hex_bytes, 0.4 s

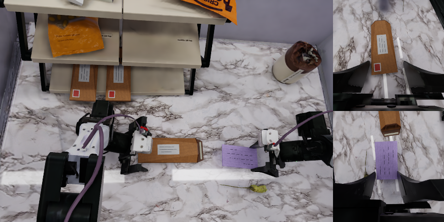R 393 796 166, -75 66 4, 7 3 100, 67. L 64 835 180, 91 40 -8, -8 -1 -100, 104. Camera 858, 14 92 35, 99 -15 0

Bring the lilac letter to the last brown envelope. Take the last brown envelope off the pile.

8008008008008008007617FE8037FE7F67E17F7009
